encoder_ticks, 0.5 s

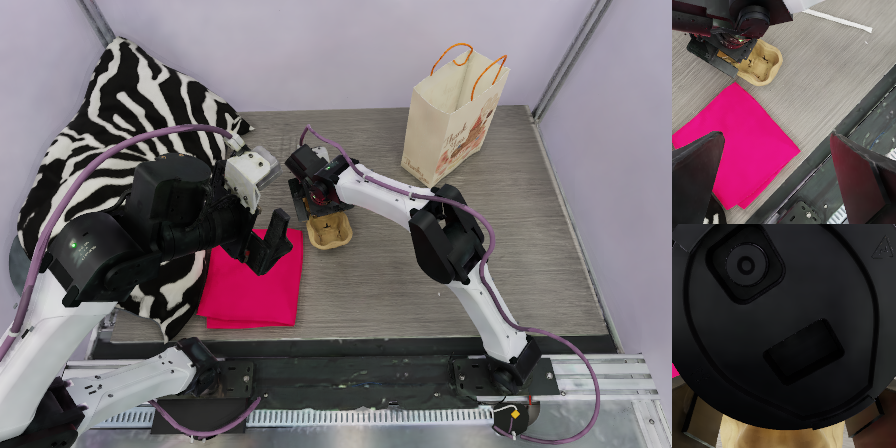R joints 46 137 115 -43 15 27, 392 65 47, 47 13 -87, 28 -96 1, 80. L joints -43 57 82 -60 2 1, 181 131 343, 57 -59 -58, -71 -70 1, 87. Camera -110 15 856, 50 2 -87, -1 -100 -3
2574,3601,3360,1559,2224,2350,80,1560,2694,2980,1365,2074,2060,87

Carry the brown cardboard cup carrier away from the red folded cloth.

2541,3438,3218,1544,2229,2364,70,1560,2694,2980,1365,2074,2060,87
